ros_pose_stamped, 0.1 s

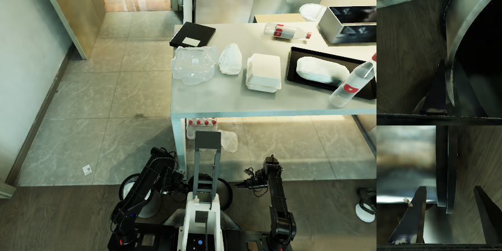R 281 -245 124, -3 91 -40, 14 -40 -91, 44. L 219 82 273, 30 -45 -84, -22 -89 39, 5. Camera -112 43 1477, 54 4 -84, 5 -100 -1
right_pose: {position: {x: 0.2811, y: -0.2454, z: 0.1243}, orientation: {x: -0.835, y: -0.069, z: -0.028, w: 0.545}}
right_gripper: {position: 0.0443}
left_pose: {position: {x: 0.2194, y: 0.0821, z: 0.2730}, orientation: {x: 0.957, y: -0.077, z: 0.176, w: 0.219}}
left_gripper: {position: 0.0053}

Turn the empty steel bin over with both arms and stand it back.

right_pose: {position: {x: 0.2817, y: -0.2379, z: 0.1181}, orientation: {x: -0.835, y: -0.066, z: -0.024, w: 0.545}}
right_gripper: {position: 0.0453}
left_pose: {position: {x: 0.2193, y: 0.0823, z: 0.2730}, orientation: {x: 0.957, y: -0.077, z: 0.176, w: 0.219}}
left_gripper: {position: 0.0000}
